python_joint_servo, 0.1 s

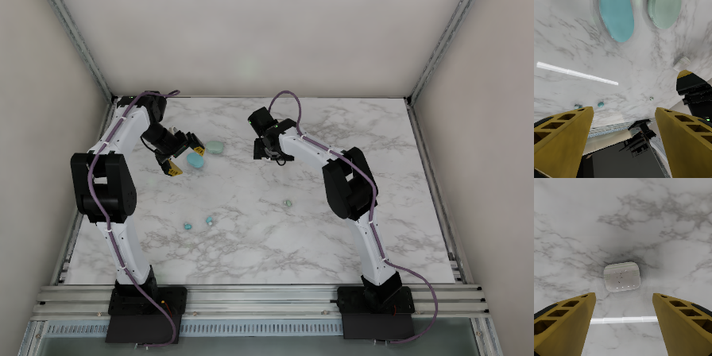R joints 36 132 107 -45 15 33, 455 -37 52, 42 -2 -91, -3 -100 1, 74. L joints -1 114 97 -74 28 -32, 371 214 126, -5 -47 -88, 52 -76 39, 76. Camera -164 1 956, 50 -1 -86, -1 -100 1
right.servo_j([0.636, 2.297, 1.869, -0.792, 0.264, 0.582])
right.gripper.move(0.074)
left.servo_j([-0.016, 1.995, 1.692, -1.294, 0.484, -0.561])
left.gripper.move(0.076)

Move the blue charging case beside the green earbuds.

left.servo_j([-0.060, 2.058, 1.759, -1.304, 0.344, -0.347])
left.gripper.move(0.077)
